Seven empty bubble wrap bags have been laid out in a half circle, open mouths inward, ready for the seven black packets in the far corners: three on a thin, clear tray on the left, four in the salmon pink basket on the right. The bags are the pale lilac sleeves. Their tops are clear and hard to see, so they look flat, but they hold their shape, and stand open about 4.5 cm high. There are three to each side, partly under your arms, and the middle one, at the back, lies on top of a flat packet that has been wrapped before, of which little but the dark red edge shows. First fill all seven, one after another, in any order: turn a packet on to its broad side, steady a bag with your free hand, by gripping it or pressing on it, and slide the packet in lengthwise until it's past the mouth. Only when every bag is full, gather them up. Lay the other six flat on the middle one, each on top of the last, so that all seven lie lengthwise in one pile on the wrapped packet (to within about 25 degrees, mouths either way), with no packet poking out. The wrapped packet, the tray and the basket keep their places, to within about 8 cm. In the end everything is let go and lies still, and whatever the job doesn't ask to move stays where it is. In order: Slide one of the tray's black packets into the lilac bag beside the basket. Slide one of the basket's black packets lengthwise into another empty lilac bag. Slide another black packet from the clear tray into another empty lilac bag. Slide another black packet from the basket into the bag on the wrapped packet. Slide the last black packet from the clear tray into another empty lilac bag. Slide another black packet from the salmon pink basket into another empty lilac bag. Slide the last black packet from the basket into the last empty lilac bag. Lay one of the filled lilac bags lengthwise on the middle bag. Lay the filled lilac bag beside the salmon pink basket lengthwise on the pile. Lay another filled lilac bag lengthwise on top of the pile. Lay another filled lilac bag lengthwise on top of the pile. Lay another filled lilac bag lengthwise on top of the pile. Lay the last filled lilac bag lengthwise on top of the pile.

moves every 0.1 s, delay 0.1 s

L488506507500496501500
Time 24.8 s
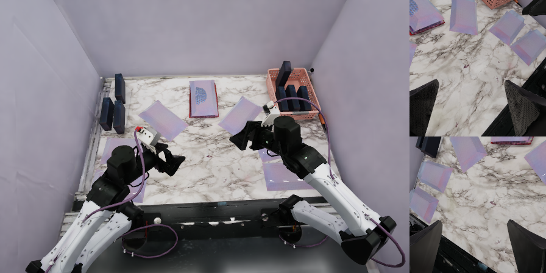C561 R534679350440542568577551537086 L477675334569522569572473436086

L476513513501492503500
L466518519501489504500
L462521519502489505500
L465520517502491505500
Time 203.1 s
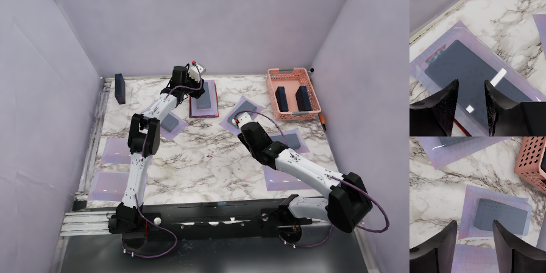C561 R558711366506562578578448535045 L500717440563542565573497431033

R510502489493506505500 L476431506514493495500
R508500491494505504500 L477431507515493495500
R504498493496503503500 L484431513516494495500
R508498491494506505500 L476434509516492495500
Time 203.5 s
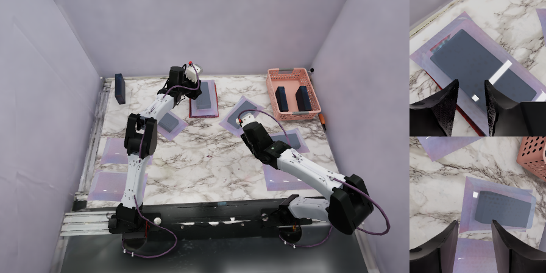C561 R561712364508565576581451534044 L496717438561544566574496433033

R508498492494506505500 L479430509517493495500
R507498493495505504500 L480430510517494495500
R504498493496503503500 L485430514517495495500
R502499494497502503500 L490430515517496494500
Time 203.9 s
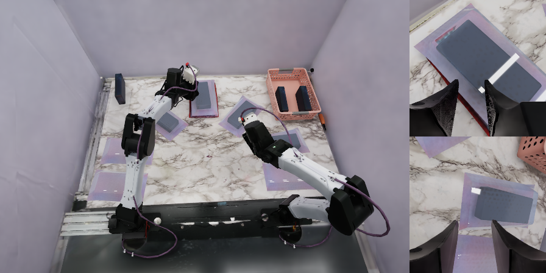C561 R562712363509567573583454532044 L492718437558545568577496436033

R509499490495506505500 L478432510518493494500
R508498491495506505500 L479431510518493495500
R509498491495506504500 L478433509518493495500
R511499490494507505500 L471435510518491495505
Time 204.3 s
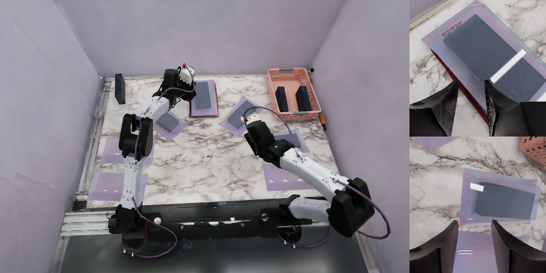C561 R564712362510569572585457530044 L488717436556544570579496439033

R516501487492509506500 L464444505517490495500
R522501484490512507500 L454451501516487496500
R517500485491510506500 L460447506517489496500
R516501484490510507495 L459443508518488496505
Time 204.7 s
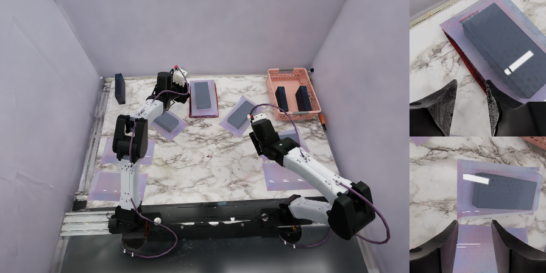C561 R569712360513573567589462524044 L478718433550544574584497446037

R517502482490511507495 L460442508519488496505
R521503481489513508500 L456446503518487497500
R516501483491510507500 L462446505518489497500
R515501482490510507500 L459446507518488497505
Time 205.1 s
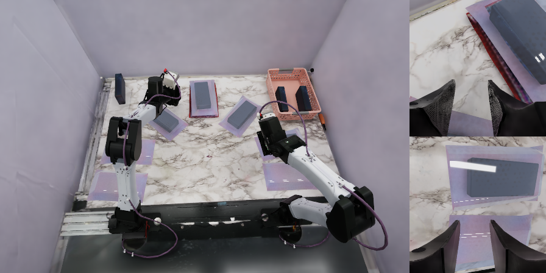C561 R574712357515577561593468518039 L468719431543543579588497453042

R515502482489510507500 L459447507519488497505
R519502480488512508500 L454450503518487497500
R515502482490510507500 L460449505518488498500
R514502481490510507500 L459448506518488498505
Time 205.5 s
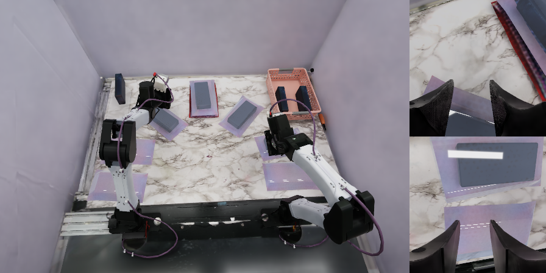C561 R580712354517583553597475508039 L455721428533542584593498465046

R514501480490510508500 L459447507518488499505
R517500480489512508500 L454450503518487499500
R514500482491509507500 L460450505517489499500
R512501481490509507494 L458451505518488499505
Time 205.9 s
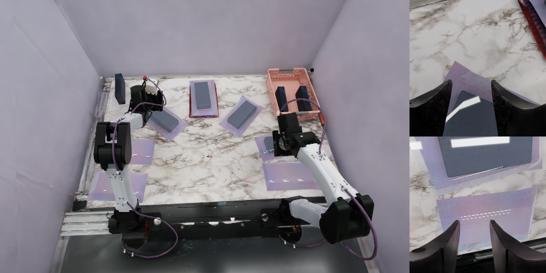C561 R586713351518587545598481499039 L444722426524541588597499474051

R513502480489509508494 L457451505518488500505
R517501479488511509495 L453453502518487500500
R513501482490509508500 L459452504517489500500
R511502481489508508500 L457451505517488500500
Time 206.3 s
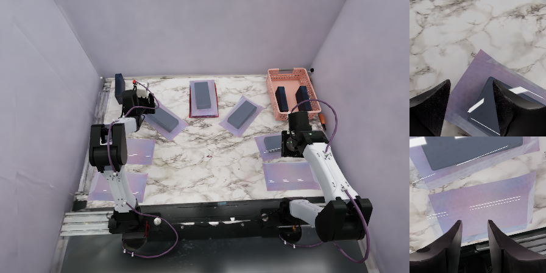C561 R591712347517591539598486488033 L432723423515540590599499485055

R510504480487508508500 L457451505517488501500
R514504479486509509500 L453454502517487501500
R511504482488507508500 L459454503517489501500
R510504480488507508500 L457454503517489502500
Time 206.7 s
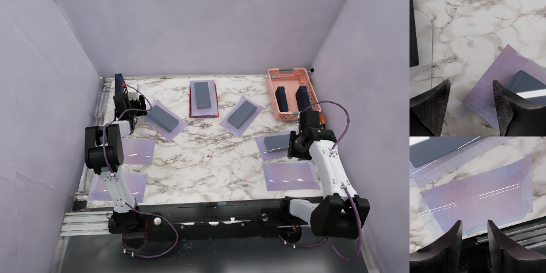C561 R597712344516594531597491477033 L420725420505539592600499495055

R510503480488506509500 L456454504517489502500
R512502480487507509500 L454454503517488503500
R510502482488506508500 L458455504516489503500
R507502482489505508500 L465459510516491503500
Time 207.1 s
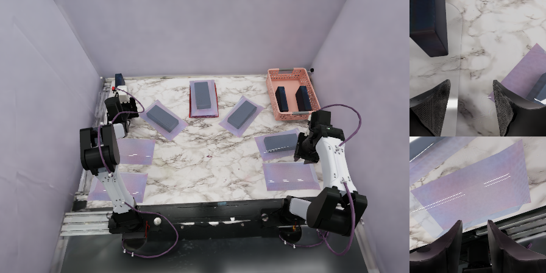C561 R602713341513596523594495467033 L409726418495538592600499505055

R504502483490504508500 L474463515515493503500
R504501484490504508500 L478467519515495503500
R503502485491502508500 L479471520514495503500
R501502486491501507500 L479472520513495503500
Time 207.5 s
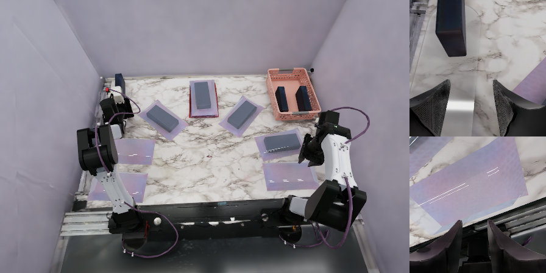C561 R606713339511598517592497461033 L403726417490536593599499511055

R499501487492501507500 L480466521514496503500
R498500488493501506500 L481459523515496503500
R498500489493501506500 L481458524516496503500
R499501488493501506500 L481460523515496503500
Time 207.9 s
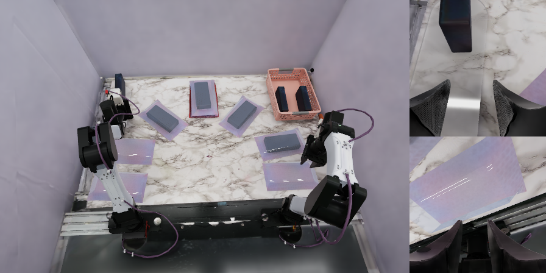C561 R607713337509599514591497458033 L401730418488537592599499513055

R498501489493500506500 L482462521514496504500
R497501490494500506500 L484462519514497504500
R495500491495499505500 L486459519514497504500
R494500492495499505500 L487457518514498504500
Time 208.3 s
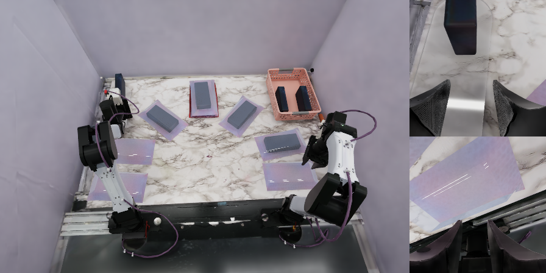C561 R609713336508599512590498456033 L400731419487536592599498514055

R494500492495498505500 L487457518514498504500
R494500492495498505500 L487457518514498504500
R495500492496499504500 L488457518514498504500
R496501494497499503500 L489460516513498503500
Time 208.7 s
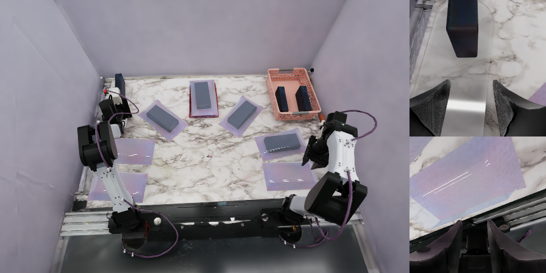C561 R608713336506599510590499457033 L399729421486534593599499515055

R497500496 L493471510510499502500
L497483504506499501500
L499491501
L501494500
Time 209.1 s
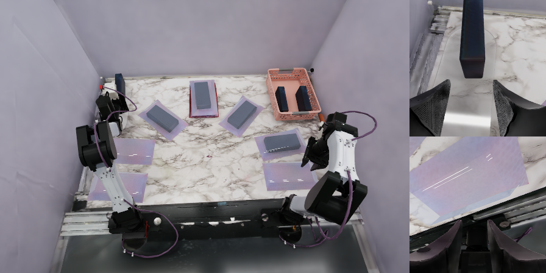C561 R607713334504600508591500458033 L396722424484525596599500516055

L501496499
L501497499
L502498499
L502498499
L501498499
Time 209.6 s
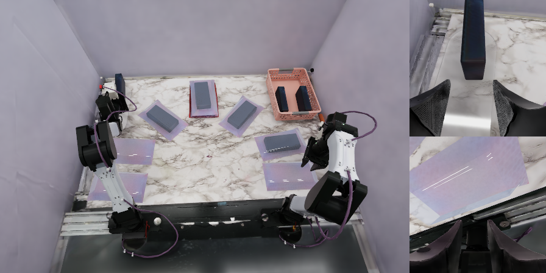C561 R607713334504600508591500458033 L396721424484524596599500517055

L502499499
L502501499
L502503499
L502504499
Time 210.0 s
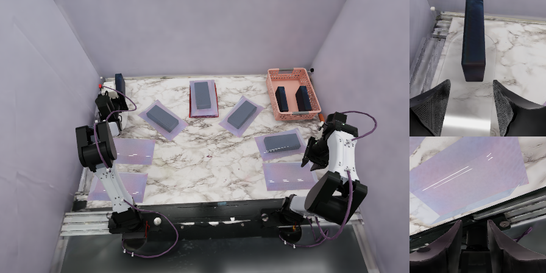C561 R607713334504600508591500458033 L396719424484523596599500517055

L501505499
L501504499
L501504499
L501504499
L501504499
L503517507496501500500
L505530514494502500500
L504529515494502501500
L501532521495501500500
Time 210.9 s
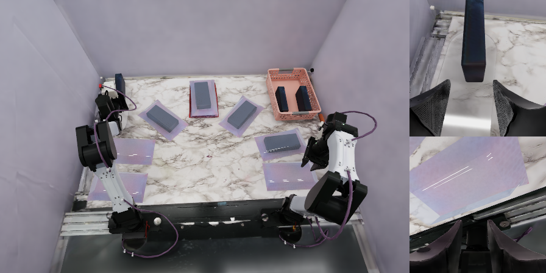C561 R607713334504600508591500458033 L395721426484524596599500517055

L499531523495501500500
L497525528
L496522528
L498522523498500500500
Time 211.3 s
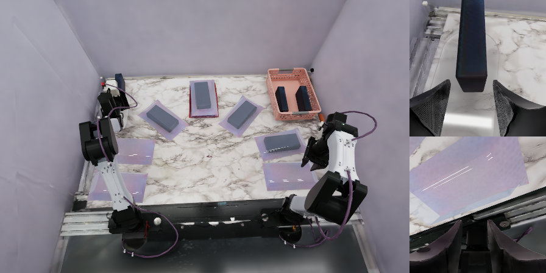C561 R607713334504600508591500458033 L395726432484526595599499516055

L498518519
L498515516499500500500
L498512514
L498511513500500500500
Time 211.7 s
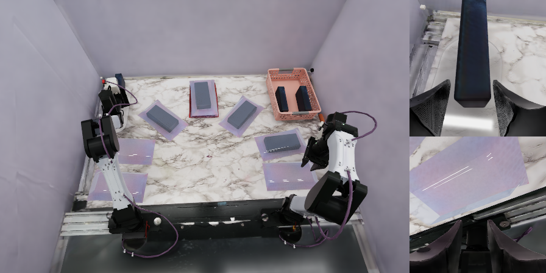C561 R607713334504600508591500458033 L393728437484526595599500517055

L499512512
L499513512500500500500
L499514512
L500514510
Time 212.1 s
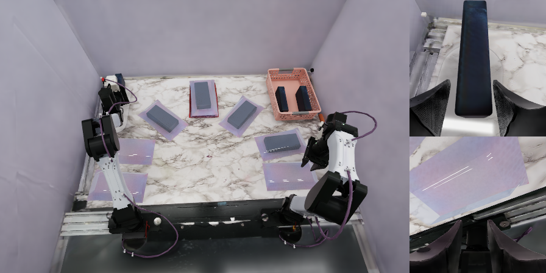C561 R607713334504600508591500458033 L392727440484524596599500517055

L501514507
L502514505
L502513504
L502513504
